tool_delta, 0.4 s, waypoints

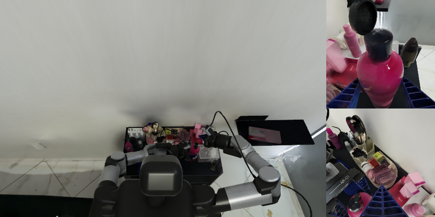R 251 1135 543, -65 56 51, 62 -1 79, 0. L 231 1260 489, 90 38 20, 22 0 -98, 67. Camera 1412, 1 83 56, 100 -1 0

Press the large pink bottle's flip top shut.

R493488498500500501500 L501500500501500500493
